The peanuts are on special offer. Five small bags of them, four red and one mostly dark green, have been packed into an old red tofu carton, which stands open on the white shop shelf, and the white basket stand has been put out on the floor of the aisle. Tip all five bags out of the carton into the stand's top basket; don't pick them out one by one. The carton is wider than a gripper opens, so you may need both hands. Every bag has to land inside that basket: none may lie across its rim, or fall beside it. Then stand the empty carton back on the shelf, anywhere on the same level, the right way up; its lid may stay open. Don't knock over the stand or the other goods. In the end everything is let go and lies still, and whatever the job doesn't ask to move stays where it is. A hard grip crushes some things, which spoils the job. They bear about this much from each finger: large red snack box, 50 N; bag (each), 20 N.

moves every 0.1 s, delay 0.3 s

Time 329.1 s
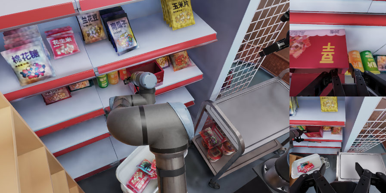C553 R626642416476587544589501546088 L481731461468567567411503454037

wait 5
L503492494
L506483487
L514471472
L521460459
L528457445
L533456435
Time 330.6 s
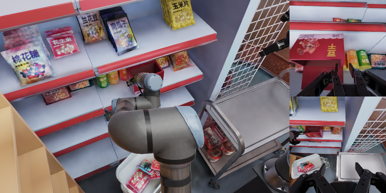C553 R626642416476587544589501546088 L487721448468567567411503454037

L507491486
L504494493
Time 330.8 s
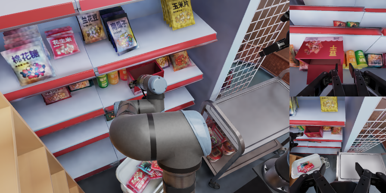C553 R626642416476587544589501546088 L491717441468567567411503454037

L502496497
L501497499
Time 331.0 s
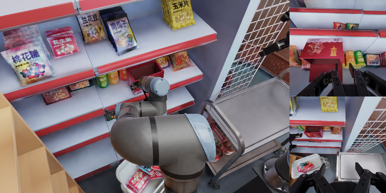C553 R626642416476587544589501546088 L493715438468567567411503454037

hold
hold
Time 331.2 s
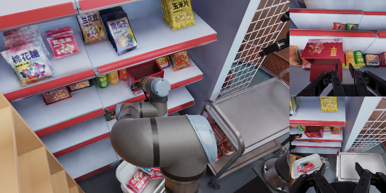C553 R626642416476587544589501546088 L493715436468567567411503454037

hold
hold
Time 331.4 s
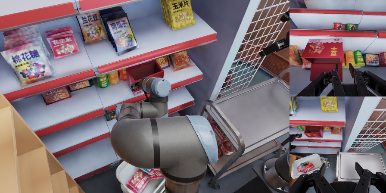C553 R626642416476587544589501546088 L493714436468567567411503454037

hold
hold
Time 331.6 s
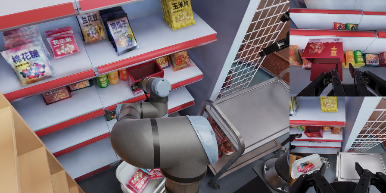C553 R626642416476587544589501546088 L493714436468567567411503454037

hold
L500502500
L500502500
hold
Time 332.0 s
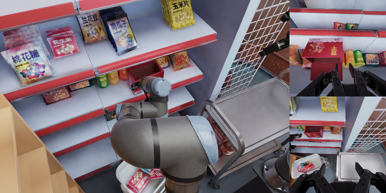C553 R626642416476587544589501546088 L493714436468567567411503454037

hold
hold
hold
